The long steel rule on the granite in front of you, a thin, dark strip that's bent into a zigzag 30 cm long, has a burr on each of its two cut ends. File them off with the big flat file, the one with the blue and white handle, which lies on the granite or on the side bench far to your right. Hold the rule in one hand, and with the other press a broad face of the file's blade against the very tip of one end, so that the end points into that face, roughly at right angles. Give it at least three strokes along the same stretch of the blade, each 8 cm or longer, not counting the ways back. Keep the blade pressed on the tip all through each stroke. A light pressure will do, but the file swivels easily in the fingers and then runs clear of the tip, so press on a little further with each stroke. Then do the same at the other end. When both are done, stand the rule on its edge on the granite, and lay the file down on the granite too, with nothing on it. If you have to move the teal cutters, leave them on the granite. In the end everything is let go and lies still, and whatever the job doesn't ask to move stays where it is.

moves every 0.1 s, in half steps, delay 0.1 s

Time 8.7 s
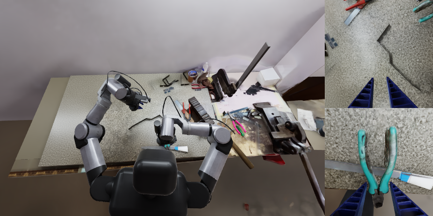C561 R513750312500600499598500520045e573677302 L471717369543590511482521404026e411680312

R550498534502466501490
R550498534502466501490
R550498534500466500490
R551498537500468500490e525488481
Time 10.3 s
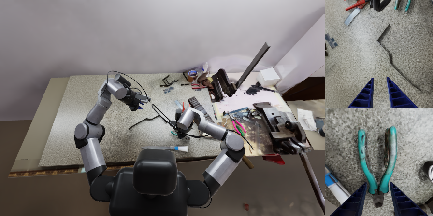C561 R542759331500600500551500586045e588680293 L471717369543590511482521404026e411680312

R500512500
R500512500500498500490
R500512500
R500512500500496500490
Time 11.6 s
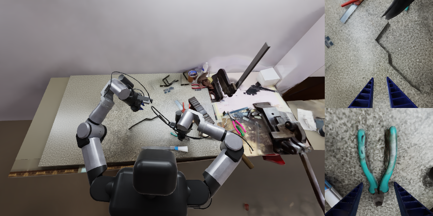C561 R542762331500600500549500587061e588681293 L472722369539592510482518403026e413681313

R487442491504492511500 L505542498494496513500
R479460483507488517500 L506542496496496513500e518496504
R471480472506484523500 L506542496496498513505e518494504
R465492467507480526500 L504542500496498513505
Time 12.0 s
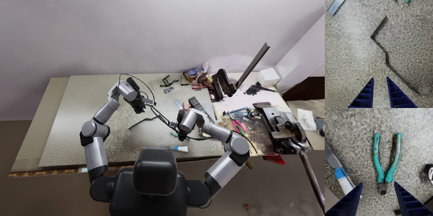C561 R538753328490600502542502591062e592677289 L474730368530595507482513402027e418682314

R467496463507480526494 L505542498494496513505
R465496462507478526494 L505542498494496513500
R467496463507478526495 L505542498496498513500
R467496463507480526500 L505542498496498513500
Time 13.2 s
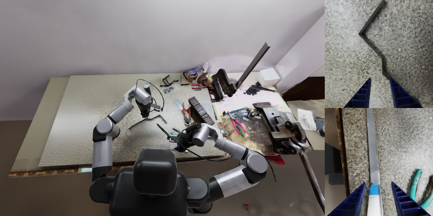C561 R523751312449586503508501600051e605678270 L477749368512599500484502401037e432684316

R493498492501496507500 L498512499
R493498492501496507500 L501512498498500504500
R493498492504496506500 L500512500
R496498496 L500506500
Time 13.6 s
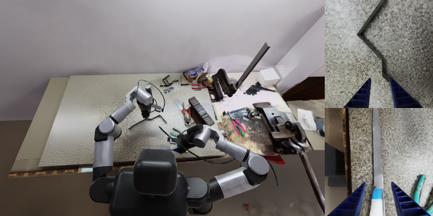C561 R521751310444583502503500600051e606678267 L478752367510600499485500401037e435685316

Re503510499
Re502510501
hold
hold
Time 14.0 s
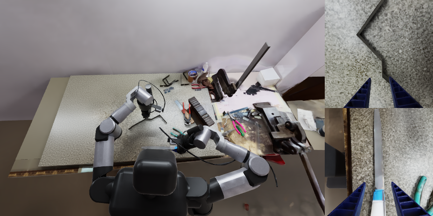C561 R520751309444583502503499600051e607679267 L478752367509600499485500401037e435685316

hold
R497518501 L499520497
R496534503 L500536496499502502500
R494538499 L498538495
R497522501 L502520496
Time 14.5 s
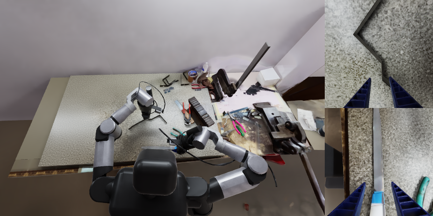C561 R520755310444583502503499600051e607681268 L477756367509600499484500401037e435687316

R499516502 L501516498500502500500
R498518504500500500500 L504518497
R497520501 L502520496
R499516502 L502516496
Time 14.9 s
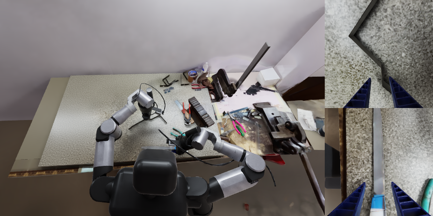C561 R519759310444583502502499600051e606683269 L477760367509600499483500401037e434689317

R501514503 L501514498500502500500
R500514504 L501514498
R498514504 L502514496
R499512502 L502512496
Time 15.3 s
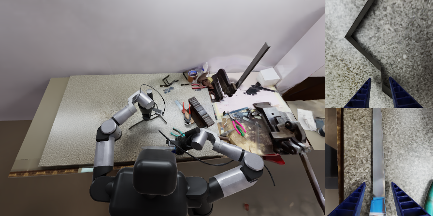C561 R519762310444583502502499600051e606684270 L478762367508600499482500402037e434690317

R502508501 L501508498
R501504503
hold
hold
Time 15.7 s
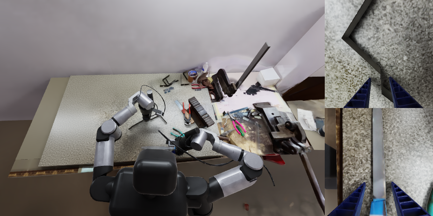C561 R519763310444583502502500600051e606685270 L478764366508600499482500402037e434691317

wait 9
R501500503500500500460 L500500500500502500463
R501500503500500500460 L500500500500502500463
R503500504500500500464 L500500500500500500477
R501500503500500500479
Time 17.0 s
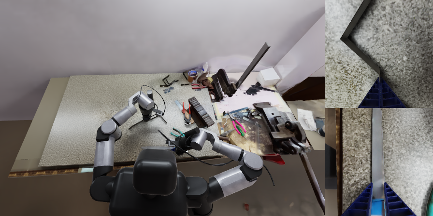C561 R518763310444583502502500600022e606685270 L478764366508600499482500402003e434691317

R501500503500500500479
R502500501500500500479
R502500501
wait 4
R507458504496504503490 L498468499499496497498
R513416509492508503490 L499438497499492497498
R520410523493512505490 L498438499501488494498
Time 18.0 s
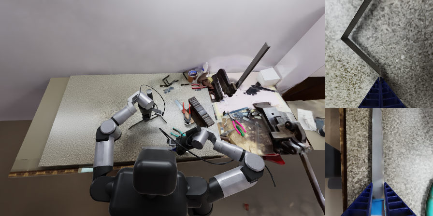C561 R520758309444583499504504600022e606683269 L477760366509600498484499401002e433690317

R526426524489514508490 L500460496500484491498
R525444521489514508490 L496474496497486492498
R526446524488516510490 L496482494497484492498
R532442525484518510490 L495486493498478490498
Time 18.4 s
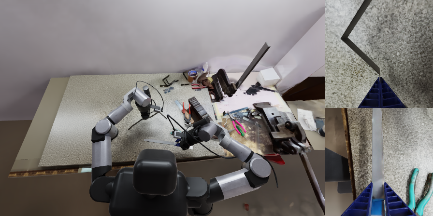C561 R525744313439579498513513598022e607677265 L477752365515599499495499400002e429686316

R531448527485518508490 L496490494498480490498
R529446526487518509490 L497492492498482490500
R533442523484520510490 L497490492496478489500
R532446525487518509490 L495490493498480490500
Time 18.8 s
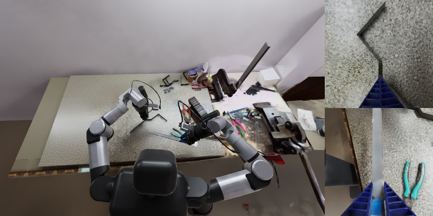C561 R533732318433574496526528592022e607675264 L476750364522597500513497401000e422686315

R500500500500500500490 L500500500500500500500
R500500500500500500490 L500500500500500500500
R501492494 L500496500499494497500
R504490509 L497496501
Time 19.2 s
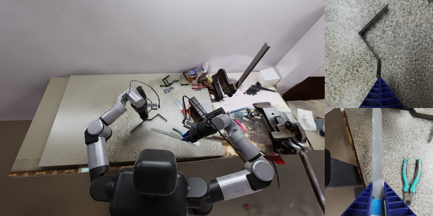C561 R535730318432573496528531591022e607675263 L475749364524597501516497401000e420687315

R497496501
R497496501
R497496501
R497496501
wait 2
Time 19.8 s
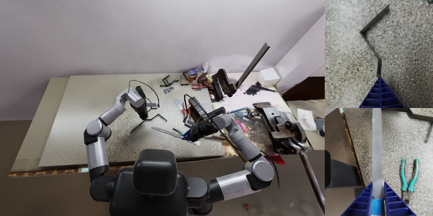C561 R535729319432573497528531591022e607675263 L475749364524597501516497401000e420686315

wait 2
L504508502502510510537
L506516505502522519537
L508518506503524521527
L504518509503522521508
L502526505503512513500
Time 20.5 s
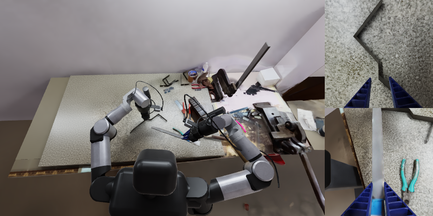C561 R535729319432573497528530591022e607675263 L477753364513599499501499400036e428687316

L498530504
L493530501
L496518500
L497514501
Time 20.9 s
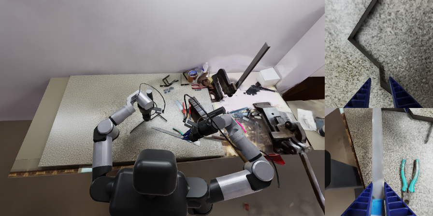C561 R535729319432573497528530591022e607675263 L477758365509600500498500400037e431688316

L499516502
L498518499
L497516501
L497514501
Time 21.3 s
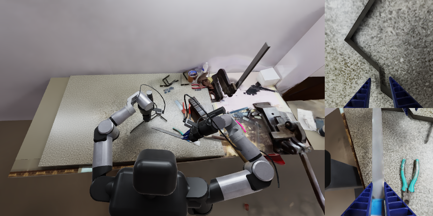C561 R535729319432573497528531591022e607675263 L478761365509600500498500400037e431690317

L497516501
L497512501
L497506501
hold
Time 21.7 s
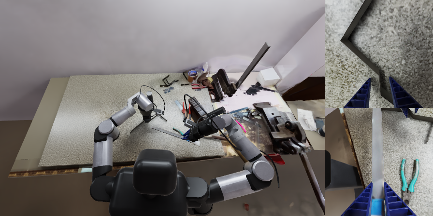C561 R535729319432573497528531591022e607675263 L478763364509600500498500400037e431691316

hold
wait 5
L500500500500500500463
L500500500500500500463
L500500500500500500477
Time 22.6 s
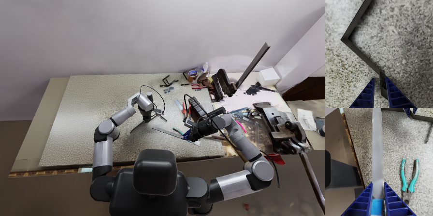C561 R535729319432573497528531591022e607675263 L477764365509600500498500400013e431691316

hold
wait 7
R504492502493508505490 L501470498499496497498
R510484503485516508490 L502440496500492496498
R514490503487514504490 L503442499502494496498
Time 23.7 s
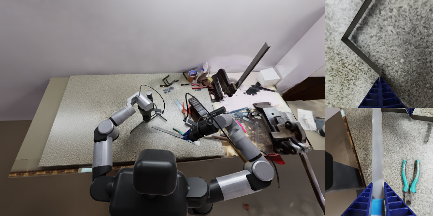C561 R535728319430571496531535589022e607675263 L477760364510600500501500400002e430690316

R516488504486514506490 L505456494499488493498
R518484504481520511490 L506458487497478487498
R521482506479524510490 L506460487499472484498
R521482504479522510490 L508468484498470481498
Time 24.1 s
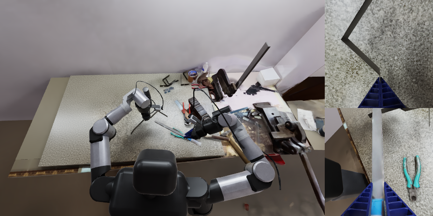C561 R538724320425566497540549578022e608674262 L478749363518598501517498401002e424686316

R518480504479522512490 L507474481498468481498
R520482505479522512490 L508472484498468481498
R516478513479522510490 L509472482498470481498
R513476518479522510490 L509472482497470483498
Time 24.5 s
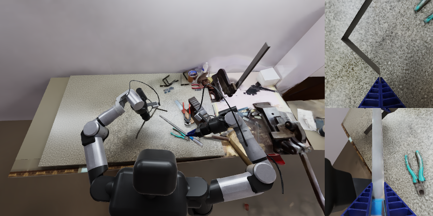C561 R540719321420559500546562564022e608674261 L480745360529595505537494407002e415685314

R506470528481522511490 L513472478497470483498
R501468534479522510490 L518470478498468481498
R495464542480520512490 L522468473498470481498
R492462547480520512490 L523468471498470481498
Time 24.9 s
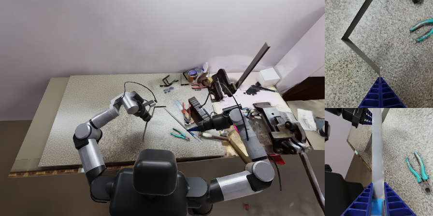C561 R541713327416553504549574546022e607675263 L483739356539591512557486419002e407684311

R493462550481522511490 L526468471498470481498
R492462547481520511490 L526468471497470483498
R487474534485516508490 L525470472499472484498
R485486521490512506490 L520474479500478487498
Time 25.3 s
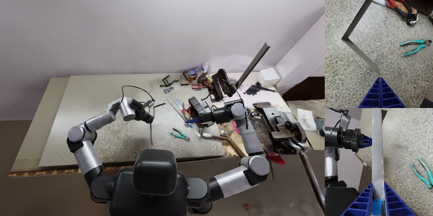C561 R539705336413548510548583527022e605677269 L488732351547586521572475436002e401683308

R487492513493508505490 L516480481500482491498
R490496506495504502490 L508490488501490494498
R489502499 L503494495
R487506496e504510496
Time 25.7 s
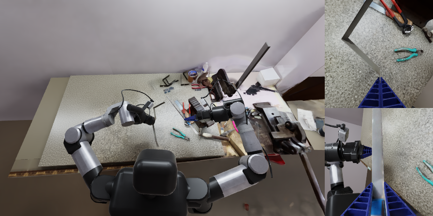C561 R537704339412545513547586521022e605677270 L491729348550583526577471443002e398681306

R487510494497500501490e504512496
R487506496
R487506494
R488508492497502501490
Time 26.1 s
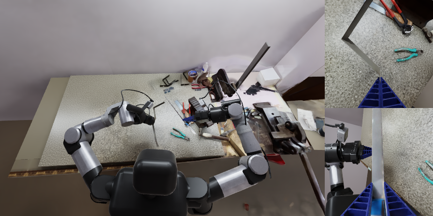C561 R534705338412545513547586520022e605678270 L491729348550582526577471444003e398681306

R489508495
R496506496
R499504497
hold
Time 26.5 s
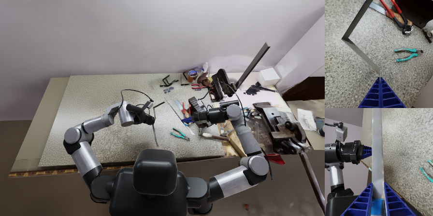C561 R532705338412545513546587518022e606678269 L490729348550582526577471444003e398681306

hold
R487510489
R476518481 L500502500
R473518478
R478516482
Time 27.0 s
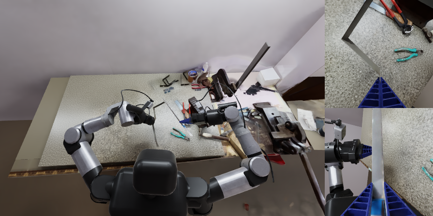C561 R529708335412545514547587518022e606678267 L490729348550582526577471444003e398681306

R484512487
R487510489
R482510504
R475510519
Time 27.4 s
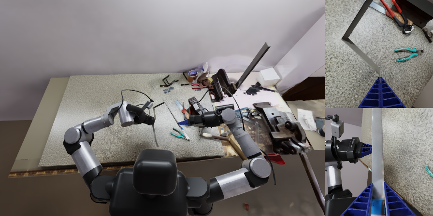C561 R526709334412545514547587518022e606678267 L490729348550583526577471444002e398682306

R470508538
R470506552
R470506556
R471504557
